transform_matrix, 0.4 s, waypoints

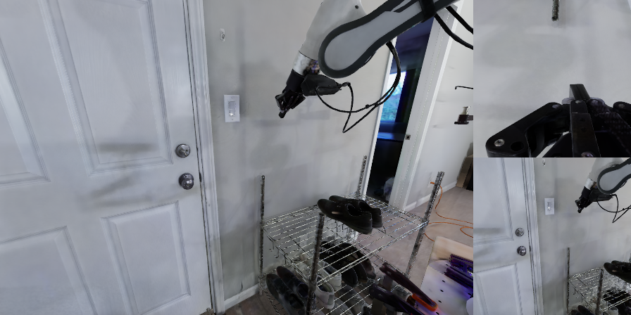R 584 23 466, 62 -17 -77, 18 98 -7, 0. Camera 145 554 475, 79 -55 -26, -58 -82 -3
matrix: -0.767 0.183 0.615 0.584 0.099 0.981 -0.168 0.023 -0.634 -0.068 -0.770 0.466; gripper: 0.000

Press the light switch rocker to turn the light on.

matrix: -0.560 0.143 0.816 0.705 0.085 0.990 -0.116 0.120 -0.824 0.004 -0.567 0.578
